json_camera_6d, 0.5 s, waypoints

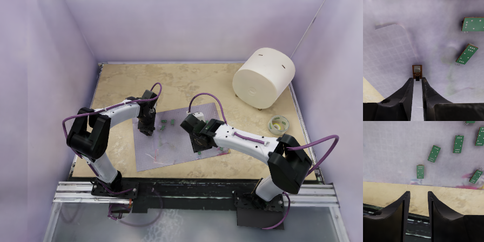R 81 116 889, -6 14 99, 96 -25 9, 25. L -160 57 996, 4 33 94, 100 6 -7, 11. Camera 915, -3 -48 -87
{"right": {"position": [0.081, 0.116, 0.889], "rotation": [-0.259, -0.958, 0.122, 0.964, -0.249, 0.093], "gripper": 0.025}, "left": {"position": [-0.160, 0.057, 0.996], "rotation": [0.079, -0.942, 0.325, 0.996, 0.061, -0.066], "gripper": 0.011}}

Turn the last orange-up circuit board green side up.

{"right": {"position": [0.082, 0.116, 0.889], "rotation": [-0.261, -0.957, 0.123, 0.964, -0.251, 0.092], "gripper": 0.026}, "left": {"position": [-0.156, 0.038, 0.995], "rotation": [0.075, -0.966, 0.248, 0.996, 0.059, -0.069], "gripper": 0.026}}
